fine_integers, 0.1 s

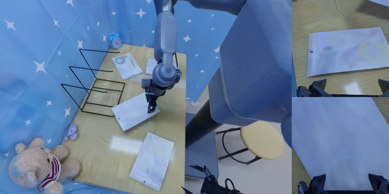R 330 -20 57, 19 4 -98, 20 -98 -1, 74. L 117 300 103, 65 -26 -71, -37 -93 0, 89. Camera 289 319 764, 8 -49 -87, -99 -16 0
32983,-1987,5703,-30874,-3077,-3006,7423,11676,30022,10257,27272,-5222,11189,8940

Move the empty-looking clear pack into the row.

28348,-7677,5330,-31279,599,-2783,6811,11680,30020,10259,27269,-5216,11192,8940
